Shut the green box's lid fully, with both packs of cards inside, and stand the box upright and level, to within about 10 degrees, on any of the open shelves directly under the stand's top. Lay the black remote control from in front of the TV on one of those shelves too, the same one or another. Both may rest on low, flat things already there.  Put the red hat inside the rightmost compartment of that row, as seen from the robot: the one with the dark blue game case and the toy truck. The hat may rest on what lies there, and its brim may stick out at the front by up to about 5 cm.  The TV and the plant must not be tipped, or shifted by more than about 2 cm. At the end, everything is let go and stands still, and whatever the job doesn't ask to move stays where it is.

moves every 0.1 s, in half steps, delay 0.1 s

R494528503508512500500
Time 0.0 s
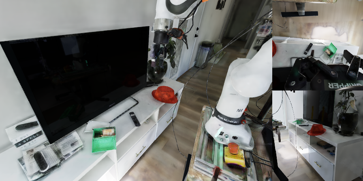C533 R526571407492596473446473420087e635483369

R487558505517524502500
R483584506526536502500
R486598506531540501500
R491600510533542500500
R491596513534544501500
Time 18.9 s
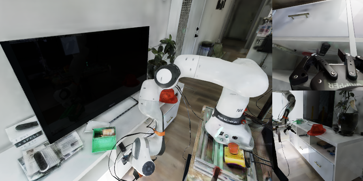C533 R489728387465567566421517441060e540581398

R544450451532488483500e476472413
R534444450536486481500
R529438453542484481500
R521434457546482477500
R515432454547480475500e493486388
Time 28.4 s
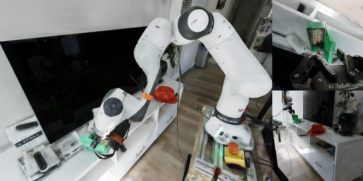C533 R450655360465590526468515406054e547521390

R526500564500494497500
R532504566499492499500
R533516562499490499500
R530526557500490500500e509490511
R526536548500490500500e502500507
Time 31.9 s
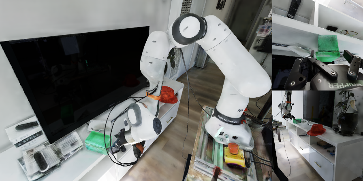C533 R465673368433571523468502405087e545526394

R499518489497494500500
R501518490497494500500
R502518491
R503516494
R501510496
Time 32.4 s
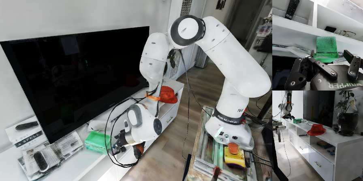C533 R465675367432570521471501404087e545527395

R498502496
R497498497
R499496499
R500496500
R503496500
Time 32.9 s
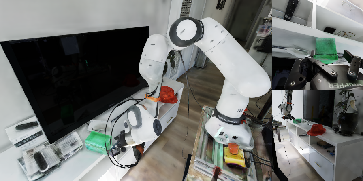C533 R465676366432571521471500404087e544529395

R503498500
R503498500
R503498500
R503498500
R503498500
R503498500
R503498500
R501496501
R501496501
R501496501
R501496501
R493512505
R485526508500502500500
R475538513
R465548512
R464554507
R463556505
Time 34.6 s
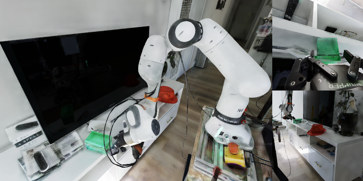C533 R463678368432571522470500405087e543531396

R466558502e478566510
R469558499e479566508
R476550497
R484540497
R491530498503496497494
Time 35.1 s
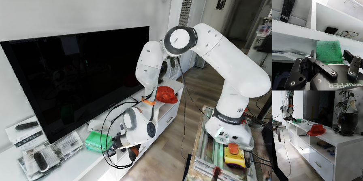C533 R459683369432570521469499405087e541537397

R494520497503496497494
R494516497504496498460
R494516497504496498460
R494516497503496500460
R494516497503496500460
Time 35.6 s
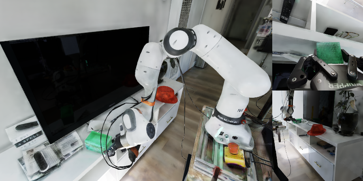C533 R459684369433571521469499405073e541538397

R493516499503498500460
R494516500501498499460
R496516499
R499516499
R499516499
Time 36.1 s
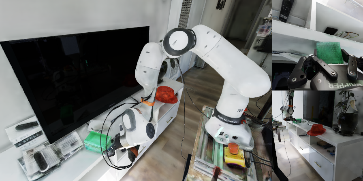C533 R458684369432570521470499405073e541538397

R501516499
R501506499
R501496499
R501472499
R501448499
R501448499
R502452504
R509460508
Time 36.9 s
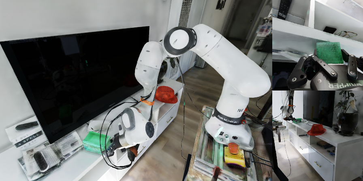C533 R457682368432570520471499404073e541537397

R513470509
R516476509
R515476508
R512476508
R506480505
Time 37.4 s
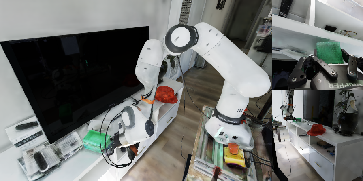C533 R457680368432571520471499404073e542535397

R503488503
R501496501
hold
R499506499
R497506500
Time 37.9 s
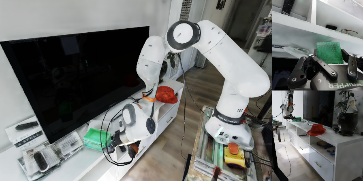C533 R458677369433571521470500405073e543532397

R496506499
R496506499
R496506499
R496506499
R496506499
R496506499
R496506499
R496504499
R496504499
R497504500
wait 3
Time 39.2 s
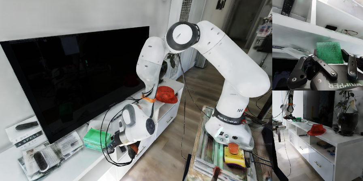C533 R458678369433571521470500405073e543533397

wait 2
R526496489501508501490
R556496477501514501490
R582496466500522500490
R600494458500526500490
R606488461500528500490
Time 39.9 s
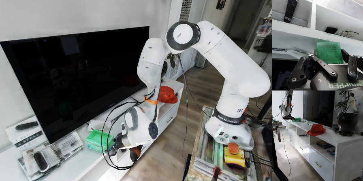C533 R464679366435571525464500407073e543533396

R604480465500528503490e508470480
R603474469502528504490e509472487
R604474475500528503490
R604478478500528503490
R601496484500528503490
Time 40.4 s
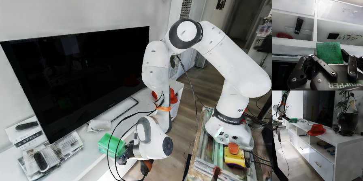C533 R481680357440572536449501414073e542532392

R598514487499530504490e490522496
R591528486499528504490e485544502
R576554493497526503490
R561574501499524501490
R547586510499522501490
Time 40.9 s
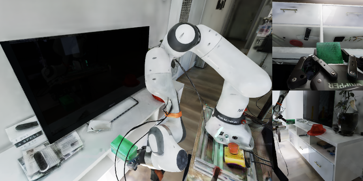C533 R495682354445571544438501421073e540536391

R532594513499520501490e480614528
R522600514497518503490e486624533
R516604512496516504490
R515606519494516503490
R514606526496516504490e508622542
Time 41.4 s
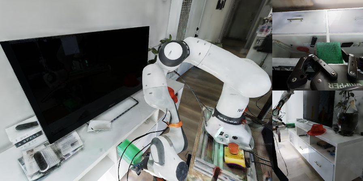C533 R503699357452571551430503429073e537554394

R511598529497514506490e513616542
R511588545496514504490
R513580560496514504490
R509568570496512504490
R504546579496508504490e533544571
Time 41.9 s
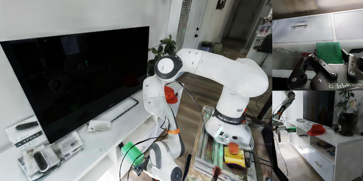C533 R506716366456571555424503435073e539571401

R503530581496506504490e538528580
R503522583494504503490
R506514589
R506508589496500502490
R504502585e540488572
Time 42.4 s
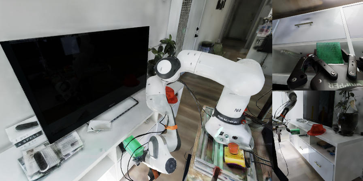C533 R507722383458570557421502439073e544576412

R501498585e542482570
R500496589494496500490
R504496590494498500490
R502498591
R496500588496496502490
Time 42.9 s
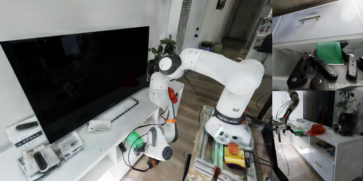C533 R508724401459570558419502442073e551576424

R490504585496494502490e532480542
R487510586496494502490e532488540
R489516587496496502490
R490520585
R490524577
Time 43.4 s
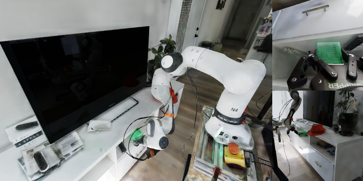C533 R506726419460570559418501442073e557575430

R489524563494496500490
R488522549496496499490
R490522534496496499490
R491520524496494502490
R496518513496494502490
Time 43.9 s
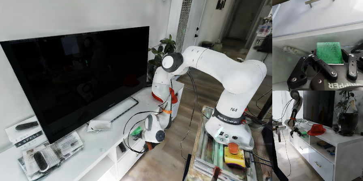C533 R505729432460570559418502443073e559575433

R499522507494494500490
R499522504494496500490
R497522503494496500490
R496524502
R496524502497496500490
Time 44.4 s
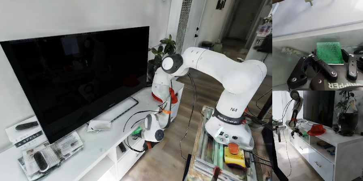C533 R504732435460570559418501443073e560577433

R496526502497496500490
R499522499497494500490
R498516496494494500490
R500512494494494500490
R500508494494494500490
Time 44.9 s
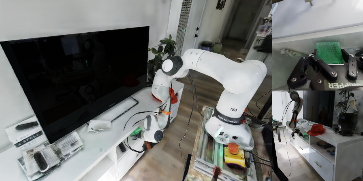C533 R503734436460570559418501443073e560580433

R500506494497494500490
R501506493497494500490e497498497
R503504494
R501502496
hold
